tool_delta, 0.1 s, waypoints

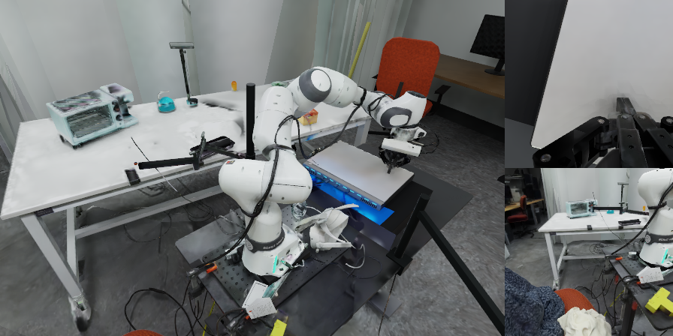R 595 751 1035, -2 100 -1, -87 -1 49, 0. Camera 890, 0 58 81, 100 0 0

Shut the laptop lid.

R492492505500498498500
